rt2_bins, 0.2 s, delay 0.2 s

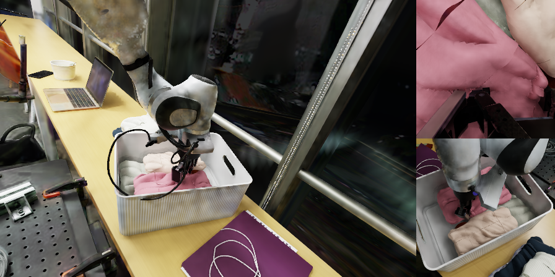R 620 1 71, 0 0 -100, 86 51 0, 53. Camera 292 -411 548, 60 63 -49, 78 -58 21

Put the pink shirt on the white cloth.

0 128 128 128 128 128 128 222
